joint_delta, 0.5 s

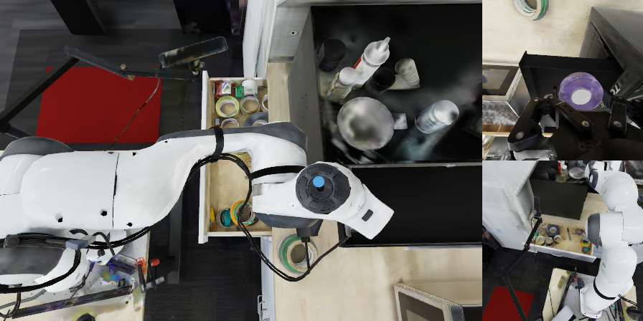R joints 41 19 -38 -95 14 138 -5, 752 94 408, 47 3 -88, -7 100 -1, 73. Camera 481 37 1091, 0 22 -97, 100 -1 0

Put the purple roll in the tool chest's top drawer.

R387663556721583435469460
